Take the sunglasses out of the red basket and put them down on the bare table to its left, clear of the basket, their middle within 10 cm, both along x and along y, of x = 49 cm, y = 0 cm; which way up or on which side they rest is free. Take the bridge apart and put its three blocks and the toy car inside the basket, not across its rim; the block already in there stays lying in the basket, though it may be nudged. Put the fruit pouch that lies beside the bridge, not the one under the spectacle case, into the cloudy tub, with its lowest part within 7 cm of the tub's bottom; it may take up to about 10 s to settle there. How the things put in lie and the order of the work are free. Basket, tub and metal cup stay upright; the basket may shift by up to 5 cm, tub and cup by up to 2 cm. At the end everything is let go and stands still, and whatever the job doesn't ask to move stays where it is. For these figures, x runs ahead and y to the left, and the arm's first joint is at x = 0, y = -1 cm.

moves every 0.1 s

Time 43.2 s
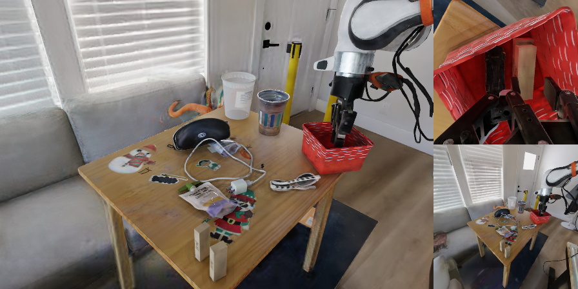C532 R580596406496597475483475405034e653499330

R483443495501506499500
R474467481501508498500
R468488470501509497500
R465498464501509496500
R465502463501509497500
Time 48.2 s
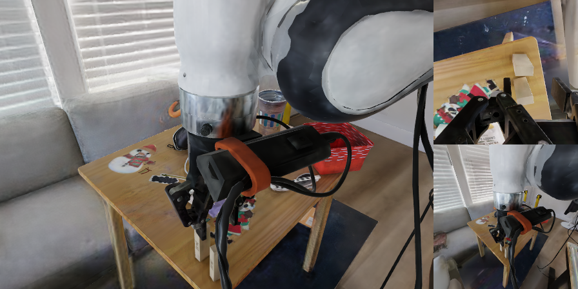C532 R502583323501600499415500448050e622504328

R502498501
R502499501
R502499501
R502500501
R502500501
R502500501
R502500501
R502514500
R501529499501498501500
R500536499
R498538499
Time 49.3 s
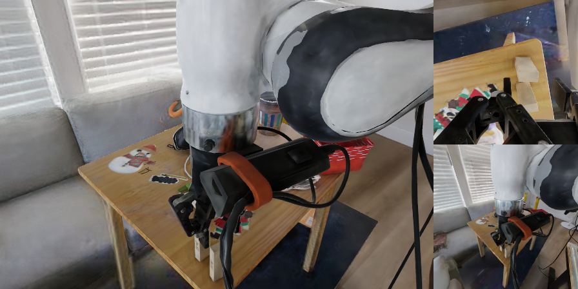C532 R503589323501600500415501447050e622504328

R497533500
R496529500
R495520500500499502460
R495512500500499502460
R494507499500499502460
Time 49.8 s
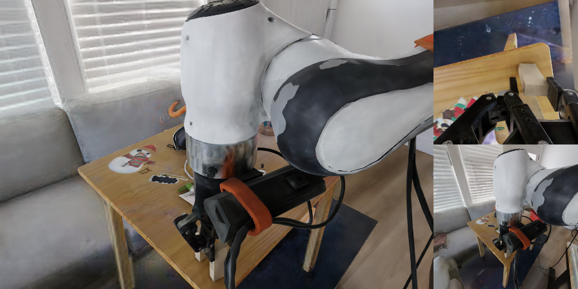C532 R504596323502600500416502446037e621505328

R494505499499500502463
R494505499499500502472
R494505499499500502475
R496505499499500501475
R497505499499500501475
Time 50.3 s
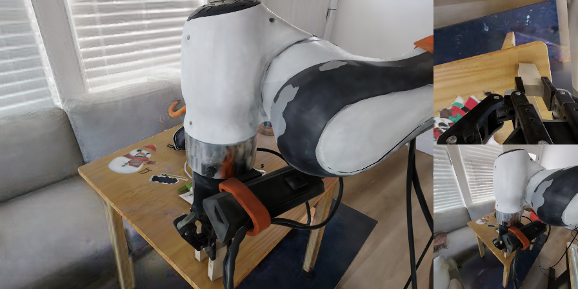C532 R503596323500600500416500446025e621505328

R499492499
R500480499
R501467499
R503455499
R505460499
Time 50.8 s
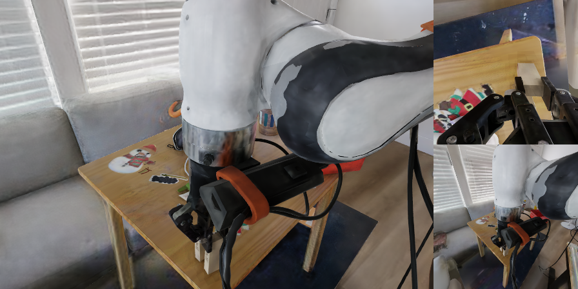C532 R501590324498600501416499446025e621505328

R507470498
R508482497
R508489497498500497490
R507491496498500497490
R507491496498500497490
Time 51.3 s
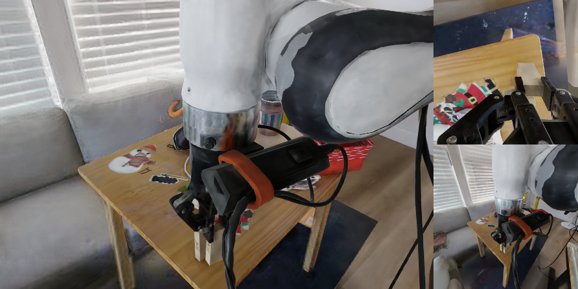C532 R502586324499600501416500445025e622504327

R505491497
R503493498
R502496499
hold
hold
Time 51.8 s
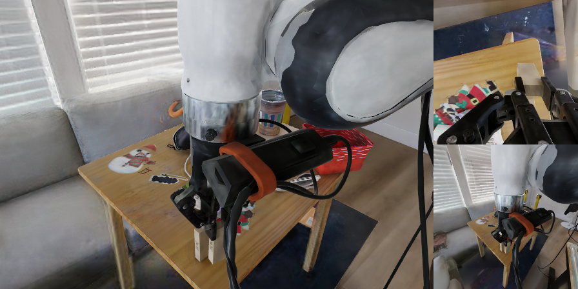C532 R503584323500600500416500445025e623504327

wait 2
R510497511500502500490
R519494523500503500490
R527491532501504501490
R533490538501504501490
R536490538501504501490
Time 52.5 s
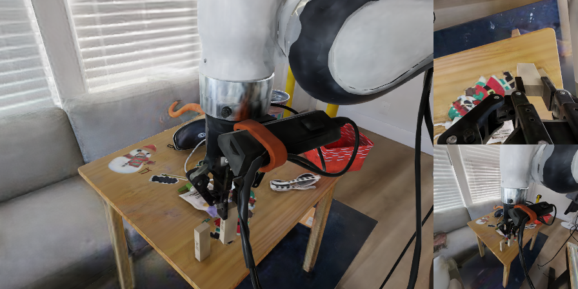C532 R507582331500600499415500448025e627503327

R537491536501504500490
R537492535501504500490
R537493534501504500490
R536494534501503501490
R536493535501503501490
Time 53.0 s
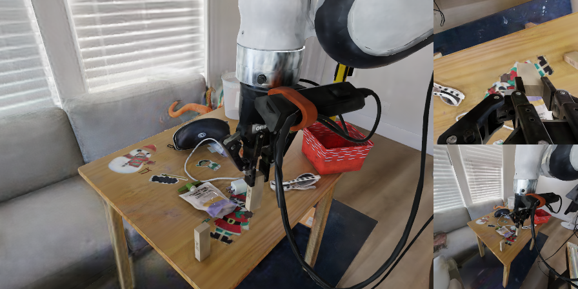C532 R520577346500600500412500453025e638500325

R536493535501504501490
R535493534501504500490
R535493534500504500490
R534493534500504500490
R533493534500504501490
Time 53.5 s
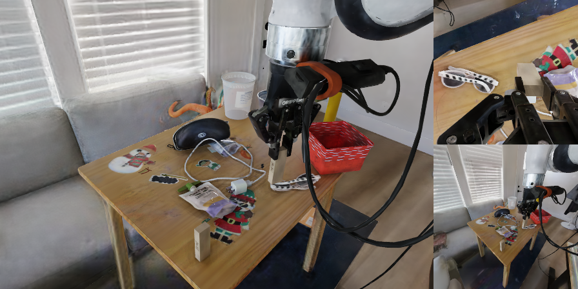C532 R532572360501600499410500457025e646499322

R533493534501504501490
R533493534501504501490
R533493534501504500490
R533493535501504500490
R532494535501503500490
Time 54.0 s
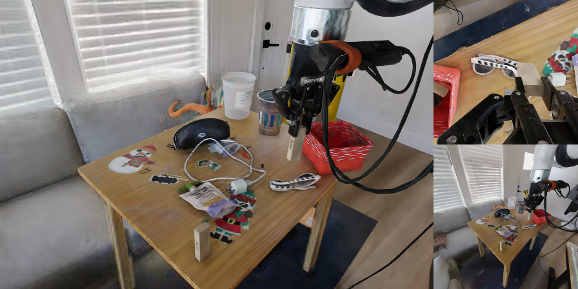C532 R544568373500600499408499462025e652499321

R533495536501503500490
R533495537501504500490
R533496537502504499490
R533497538502504499490
R533498539502503499490
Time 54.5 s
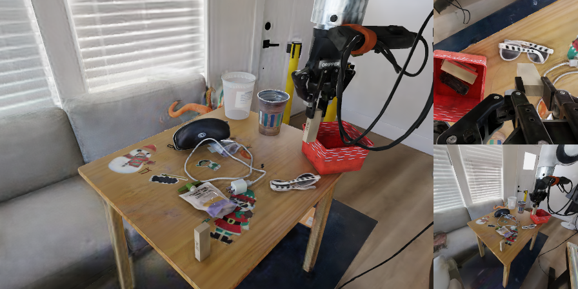C532 R554565385499600498406498466025e655499320

R533499539503503498490
R534500541503503498490
R535500541503504498490
R534501541503504498490
R535501542503504497490
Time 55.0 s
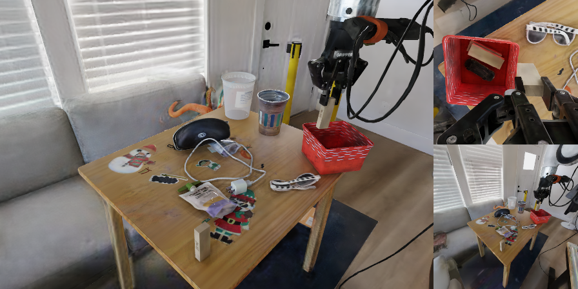C532 R566564400497600497404497471025e657499321

R535502542504503497490
R533501542503503497490
R532503542503503497490
R532505544503504497490
R530506545503504497490
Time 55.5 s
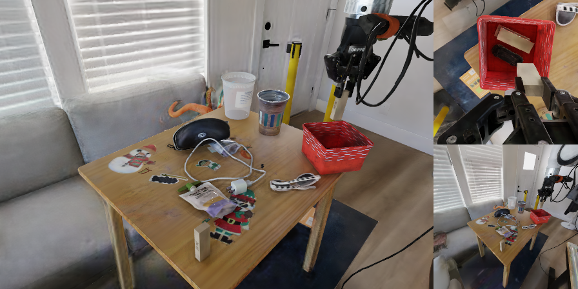C532 R579565413497600497403497476025e657499322

R521520539503503497490
R513533533504502497490
R507543527504501497490
R504536520504500496490
R503534515504499497490
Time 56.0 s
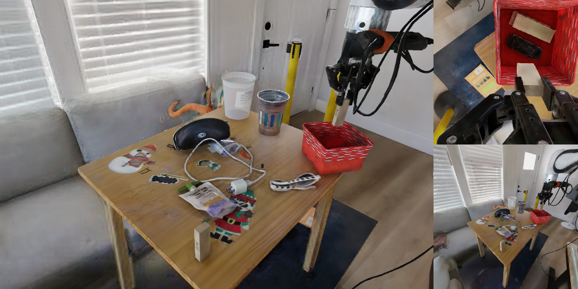C532 R584574420498600496402497479025e656499325

R502529512504499497490
R502528511504499498490
R503526510504500498490
R503524510504500498490
R503520510504500498490
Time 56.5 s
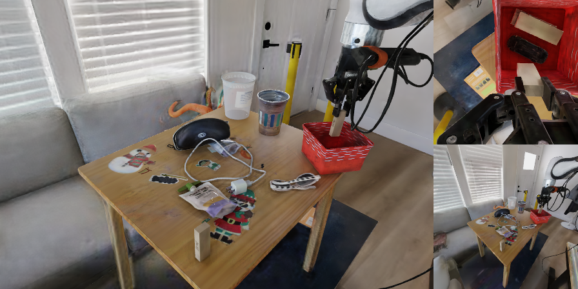C532 R584582420498600496402497478025e655499326

R502518510504500498490
R502516510504500498490
R502516510504500498490
R502516511504500498490
R502514511504500498490
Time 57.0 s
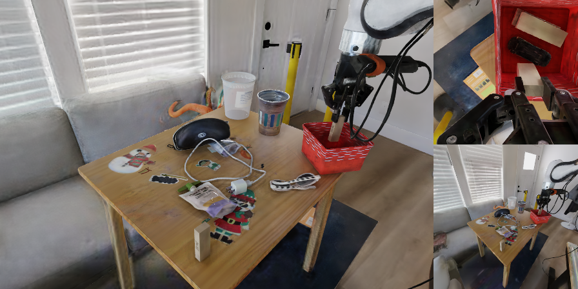C532 R584585420498600497402497478025e655499326

R502512511504500498490
R502509511504500498490
R502507511504500498490
R502506510504499498490
R502506510504499498490
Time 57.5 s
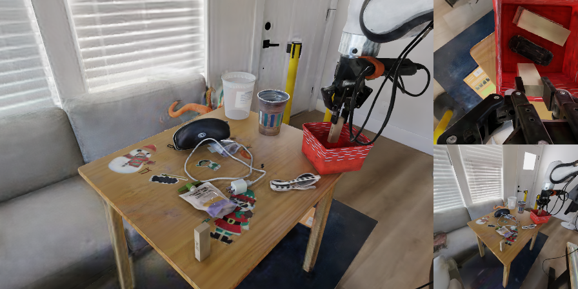C532 R584587421498600498402498478025e655499326

R502506508503500498490
R501505506
R501503503
R500500501
hold
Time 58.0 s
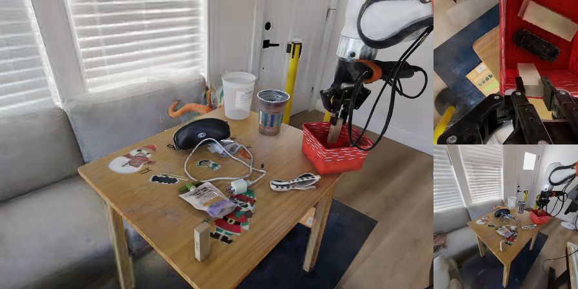C532 R584589423500600500403500477025e654499327

hold
hold
hold
hold
hold
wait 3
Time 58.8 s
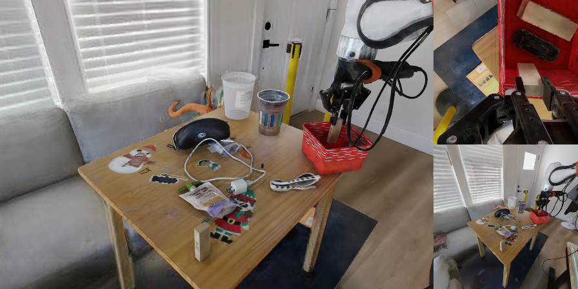C532 R584589423500600500402500478025e654499327

hold
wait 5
R500511501
R500521502
R500524502
R500525502
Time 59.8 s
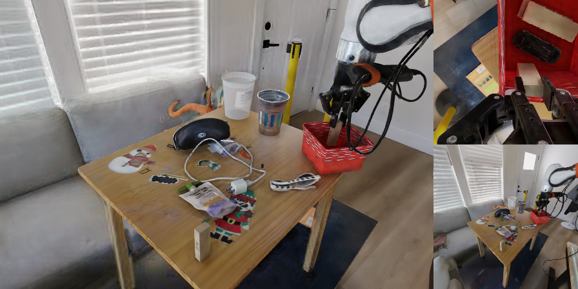C532 R584591422500600500402500478025e654499327

R500518502
R499512502
R499507503500500500514
R499506503500500500512
R499506503500500500512
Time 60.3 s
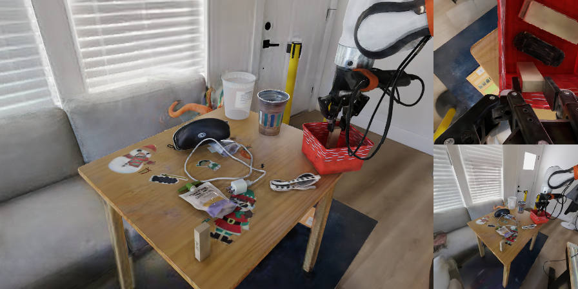C532 R584594422500600500402500478032e653499328

R499506503500500500505
R499505502
R500504502
R500502501
hold
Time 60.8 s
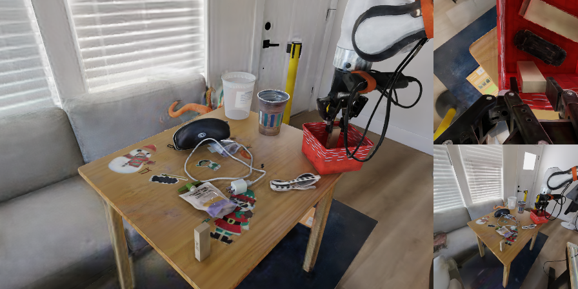C532 R584595423500600500402500478037e652499328

hold
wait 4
R500480499
R500461499
R491451489500498500500
R483448478500496500500
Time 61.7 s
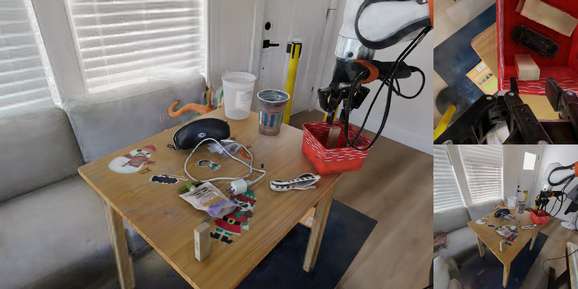C532 R583587423499600501402500478037e653499327

R473464467499494500500
R467480460499494499500
R465492457498494499500
R465498457498495499500
R467500458497495499500
